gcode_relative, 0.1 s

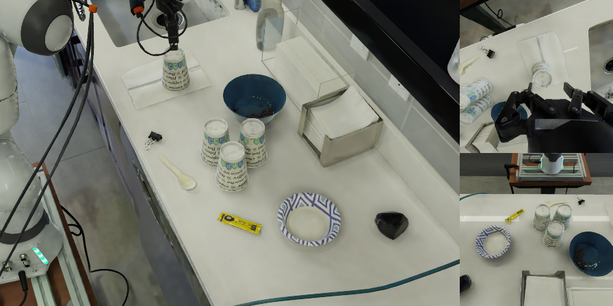R 522 323 157, 0 0 -100, 30 95 0, 77. Camera 112 -854 1158, 29 57 -77, 90 -44 2

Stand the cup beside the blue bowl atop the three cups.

G91 G1 X-0.8 Y-1.8 Z-7.6 A-0.1 B0.0 C0.0 S77.5
